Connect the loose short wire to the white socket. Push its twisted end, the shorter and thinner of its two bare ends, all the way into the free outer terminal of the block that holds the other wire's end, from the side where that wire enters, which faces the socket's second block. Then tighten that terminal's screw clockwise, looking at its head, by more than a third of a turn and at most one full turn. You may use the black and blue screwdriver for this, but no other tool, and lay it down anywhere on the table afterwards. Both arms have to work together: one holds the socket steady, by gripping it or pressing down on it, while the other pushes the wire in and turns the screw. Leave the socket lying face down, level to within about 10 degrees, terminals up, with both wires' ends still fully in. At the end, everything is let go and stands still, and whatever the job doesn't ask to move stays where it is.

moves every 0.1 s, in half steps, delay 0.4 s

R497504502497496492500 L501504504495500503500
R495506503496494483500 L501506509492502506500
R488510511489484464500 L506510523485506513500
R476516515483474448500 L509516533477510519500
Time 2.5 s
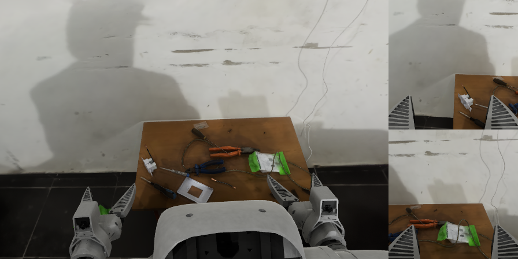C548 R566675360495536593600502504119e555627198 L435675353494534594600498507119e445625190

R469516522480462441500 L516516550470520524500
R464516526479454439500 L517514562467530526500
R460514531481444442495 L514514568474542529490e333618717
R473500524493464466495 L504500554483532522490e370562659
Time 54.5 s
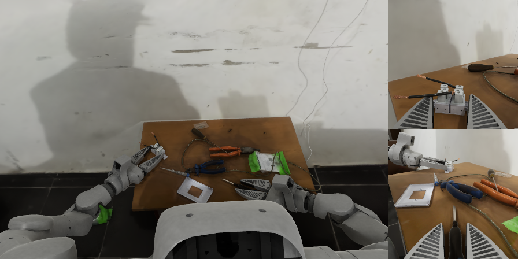C548 R537729383423542548552500585035e618649270 L454728425556521580582500443055e407642314

R529434479 L481498487
R538430468 L476498480
R541432458e539412475 L476498473
R529456462e520446469 L469496463
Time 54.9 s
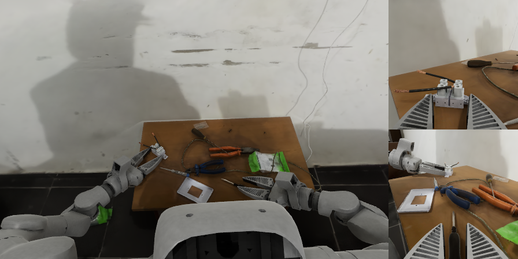C548 R539721382423542548553500585035e623642269 L453729423556524580582500443055e405640313

R514494448493498500500 L463488455
R504508465493498500500 L463478458
R499506481e491520477 L463470462
R497500495e485536472 L472472478
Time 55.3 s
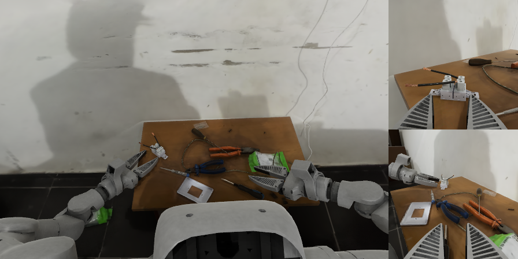C548 R547704380423541550553497585035e630629267 L447728418555524580582500443055e400638310

R498494504 L480476490
R498492504 L492486499
R500494503e494510492 L497492502
R500496503e493512490 L500494503
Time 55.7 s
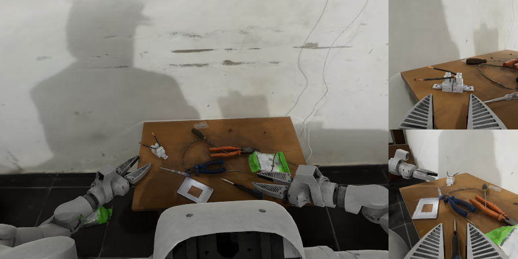C548 R548706375423543547552500585035e630628263 L441724410556524579582500443055e394634306

L500496503
L498496504
L501496504
L500496503
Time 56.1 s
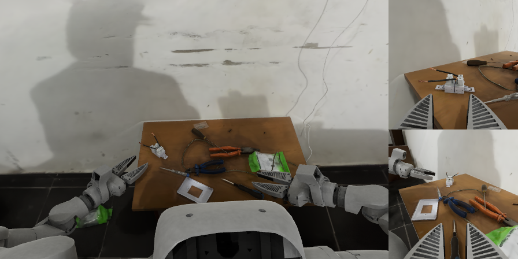C548 R548706376423542548553500585035e629630261 L440723409555524580582500443055e392632304

hold
hold
hold
hold
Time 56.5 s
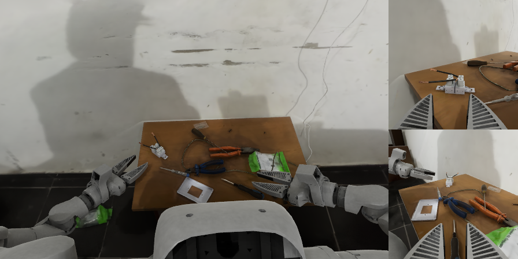C548 R548705376423542548552500585035e628631261 L440722410555524580582500443055e392632304

hold
hold
hold
hold
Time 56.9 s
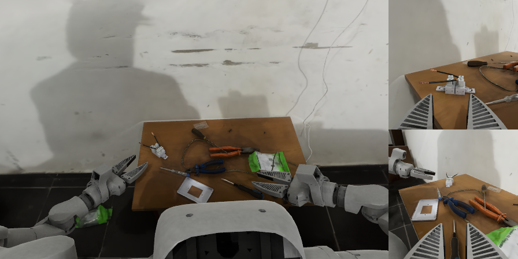C548 R548705376423542548552500585035e628631260 L440722410555524580582500443055e392632305

hold
hold
hold
hold
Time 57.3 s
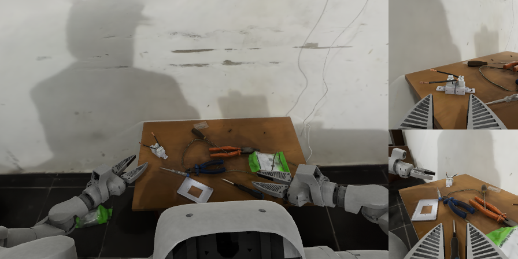C548 R548705376423542548552500585035e628631260 L440722410555524580582500443055e392632305

hold
hold
hold
hold
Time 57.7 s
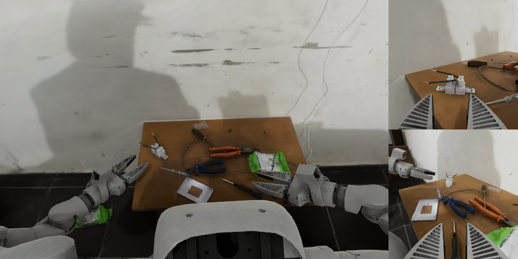C548 R548705376423542548552500585035e628631260 L440722410555524580582500443055e392632305

done
